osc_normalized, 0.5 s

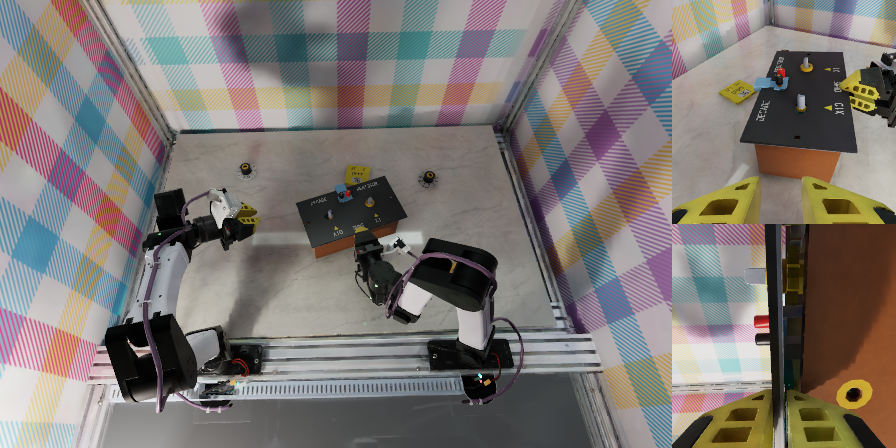R 296 -47 109, 97 24 -6, -5 -3 -100, 5. L 288 209 212, 44 -84 -31, -88 -47 1, 19. Camera -162 21 959, 49 -1 -87, -2 -100 -1

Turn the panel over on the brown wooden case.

[0.000, 0.004, -0.008, 0.000, 0.000, 0.000, 1.00, 0.000, 0.000, 0.000, 0.000, 0.000, 0.000, 0.62]
